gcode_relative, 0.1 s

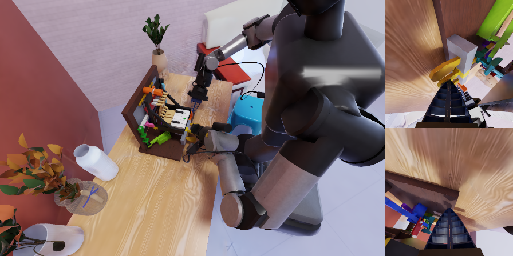R 365 -156 55, 21 54 -82, -95 -7 -29, 0. L 320 -6 66, 49 -51 -70, 78 -9 62, 0. Camera 220 458 796, 13 -55 -83, -97 -22 -1

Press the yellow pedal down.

T2 G91 G1 X0.2 Y0.1 Z-2.4
